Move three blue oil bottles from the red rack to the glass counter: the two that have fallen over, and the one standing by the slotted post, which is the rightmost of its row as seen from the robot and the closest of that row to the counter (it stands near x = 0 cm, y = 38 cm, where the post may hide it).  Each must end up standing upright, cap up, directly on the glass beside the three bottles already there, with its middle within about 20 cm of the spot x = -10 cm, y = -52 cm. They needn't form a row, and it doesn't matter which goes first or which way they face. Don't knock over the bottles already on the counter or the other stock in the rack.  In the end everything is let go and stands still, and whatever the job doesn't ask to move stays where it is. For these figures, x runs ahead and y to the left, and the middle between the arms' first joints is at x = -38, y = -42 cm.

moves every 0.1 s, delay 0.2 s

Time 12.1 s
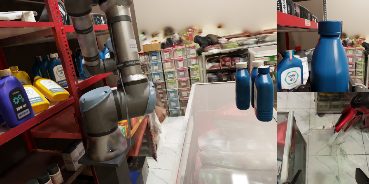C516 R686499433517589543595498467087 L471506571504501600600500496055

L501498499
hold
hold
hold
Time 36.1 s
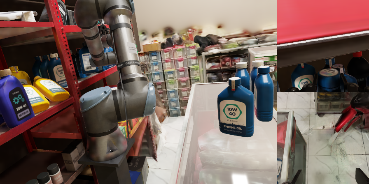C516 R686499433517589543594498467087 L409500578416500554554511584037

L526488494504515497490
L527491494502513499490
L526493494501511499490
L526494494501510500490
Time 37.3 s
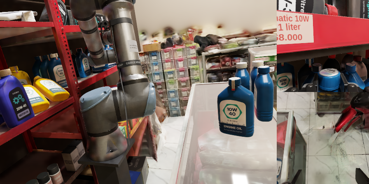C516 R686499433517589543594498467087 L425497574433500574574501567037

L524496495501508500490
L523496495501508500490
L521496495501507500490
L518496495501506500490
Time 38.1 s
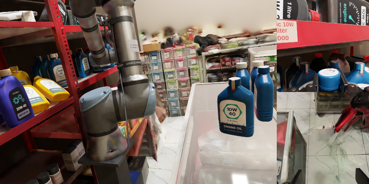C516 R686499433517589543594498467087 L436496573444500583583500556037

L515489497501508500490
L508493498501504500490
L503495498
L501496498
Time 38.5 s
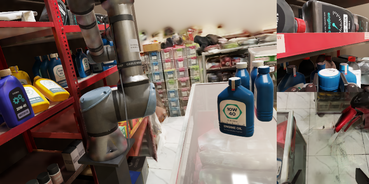C516 R686499433517589543594498467087 L443492572454500589589500546037

L500497499
hold
hold
hold
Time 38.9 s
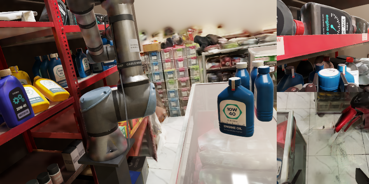C516 R686499433517589543594498467087 L444491572456500590590500544037

hold
L503502501500501500490
L511506503500503500490
L525512505500508501490
L542521508499514501490
L561531508499520501490
L580538507499526501490
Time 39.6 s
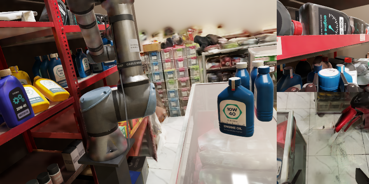C516 R686499433517589543594498467087 L446492572458499591591500542037

L598546502499532501490
L614551494499537501490
L628556483499542501490
L602544483499533501490
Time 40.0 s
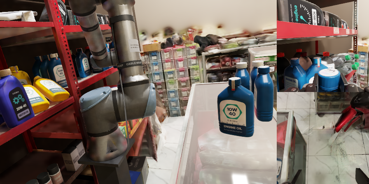C516 R686499433517589543594498467087 L463500574476500597597501524037

L610546471500536501490
L617548456500539502490
L594539461500531501490
L606543445500536502490
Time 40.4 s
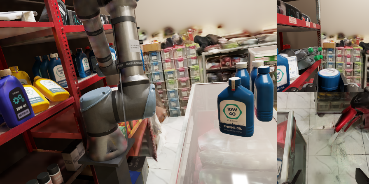C516 R686499433517589543594498467087 L487510571504500600600501496037

L614546427500540502490
L592537438500533501490
L600541419500538501490
L602542401500541501490
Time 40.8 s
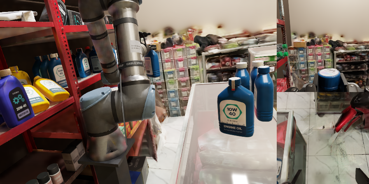C516 R686499433517589543594498467087 L516521559537500593593503463037

L581534416500533501490
L584535397500537501490
L581535381500540501490
L563528402500533501490
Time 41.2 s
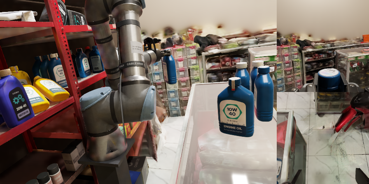C516 R686499433517589543594498467087 L540530539563500577577504437037

L562529386500536501490
L556528375501538501490
L542522398501530501490
L538522387501533501490
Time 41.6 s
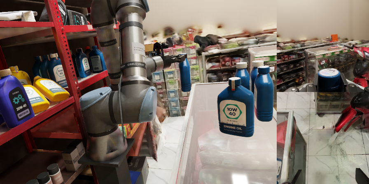C516 R686499433517589543594498467087 L557537514583500555555504417037

L531520381500534500490
L526520373500536500490
L518515399500528500490
L512514401500527500490
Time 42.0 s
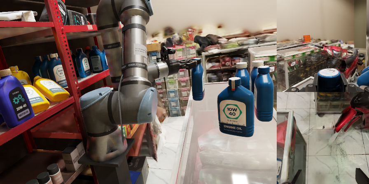C516 R686499433517589543594498467087 L567542487595500530530506405037

L507512409500525500490
L504510414500523500490
L501508424500520500490
L500506442500515501490
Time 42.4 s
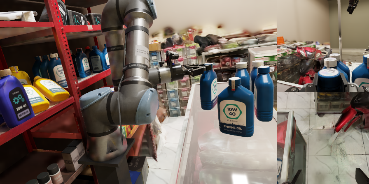C516 R686499433517589543594498467087 L571545462600500507507506400037

L499504462500510501490
L499503478499506501490
L499502488499504500490
L500502494
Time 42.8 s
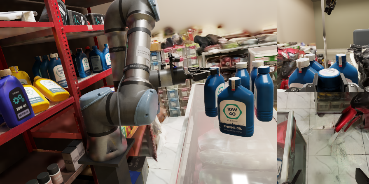C516 R686499433517589543594498467087 L572547447600500493493507400037

L500501496
L500501498
hold
L500502499
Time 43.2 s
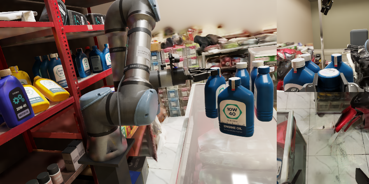C516 R686499433517589543594498467087 L572547445600500491491506401037

L500503500
L500503500
L500503501
L500503501
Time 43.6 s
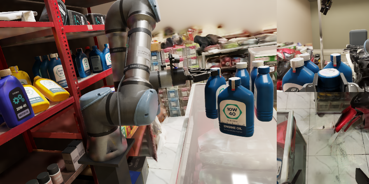C516 R686499433517589543594498467087 L572547445600500490490506401037

L500504501
L500503501
L500503501
L500503501
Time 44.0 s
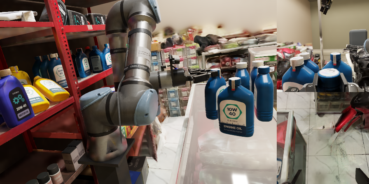C516 R686499433517589543594498467087 L572548445599500490490506401037

L500502500
L500502500
L500502500
L500502501
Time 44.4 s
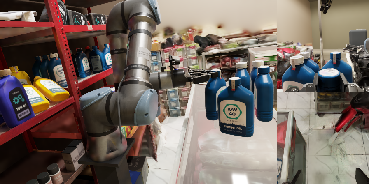C516 R686499433517589543594498467087 L572549445599500490490506401037

L500502501
L500503501
L500502501
L500503501
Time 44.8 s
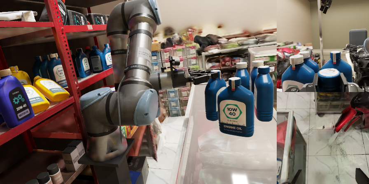C516 R686499433517589543594498467087 L572550445599500490490506401037

L500500500
hold
hold
L500498500
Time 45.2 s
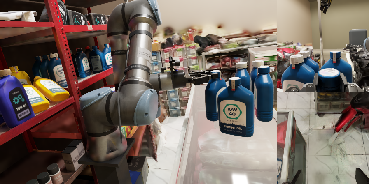C516 R686499433517589543594498467087 L572550445599500490490506401037

L500497500
L500496501
L500496501
L500497501
L500497501
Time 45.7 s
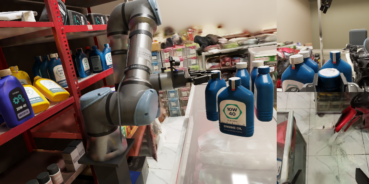C516 R686499433517589543594498467087 L572550445599500490490506401037

L500498501500500500531
L500498500500500500531
L500498500500500500531
L500499500500500500531
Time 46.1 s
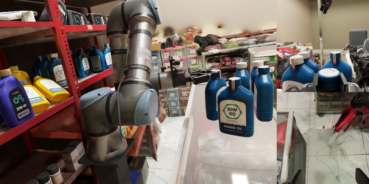C516 R686499433517589543594498467087 L572549445599500490490506401037

L498493500499500500528
L497488501498500500510
L492474501496500501500
L489462501494500501500
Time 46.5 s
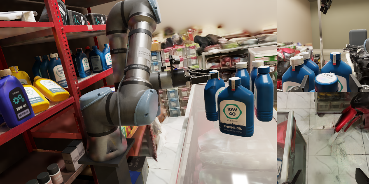C516 R686499433517589543594498467087 L572548445599500490490506401068

L490467501495500501500
L492476500496500501500
L495486500
L498493500
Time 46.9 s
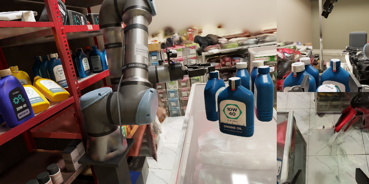C516 R686499433517589543594498467087 L570542445600500490490502401068

L499497500
hold
hold
hold
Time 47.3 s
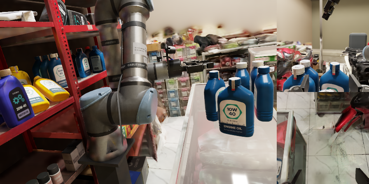C516 R686499433517589543594498467087 L569539445600500490490500400068

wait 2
L500501503
L500500510500497500500
L500499522500493500500
L499497537500488500500
L498495553500482500500
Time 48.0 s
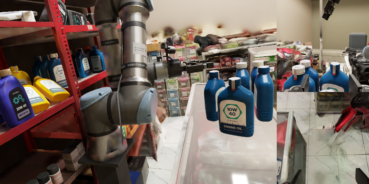C516 R686499433517589543594498467087 L569539446600500491491500400068

L494493568501477500500
L489491583501471500500
L481489596501467500500
L471488607501462499500
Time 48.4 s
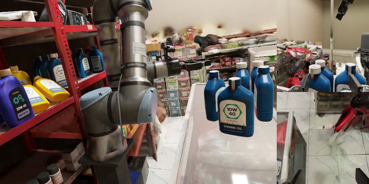C516 R686499433517589543594498467087 L568538457600500504504500400068

L460486615501459499500
L447484621501455499500
L455487593501465500500
L443485594501463500500
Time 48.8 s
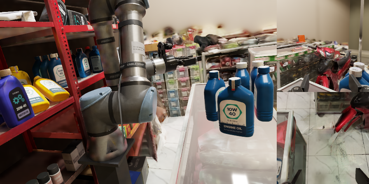C516 R686499433517589543594498467087 L562535482594500533533501406068

L431484595501460500500
L413481601501455500500
L427485580501464500500
L414483578501461500500
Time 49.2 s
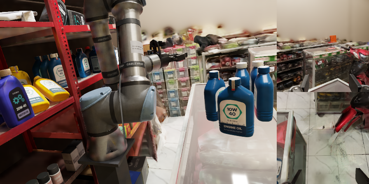C516 R686499433517589543594498467087 L548532506579500562562502421068

L401482574501458499500
L384479573501453499500
L404483555501462499500
L394481548501460499500
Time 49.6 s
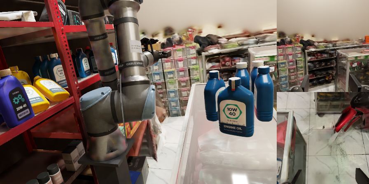C516 R686499433517589543594498467087 L528528526553499585585502447068

L386480539501458499500
L373478532501454499500
L398482522501463500500
L394482513501462500500
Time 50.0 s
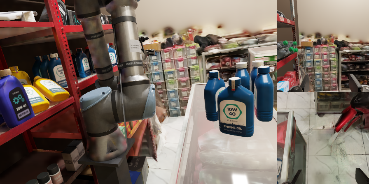C516 R686499433517589543594498467087 L501523539521498598598502479068

L392481504501462500500
L386480496501459499500
L384479487501458499500
L388480479501459499500
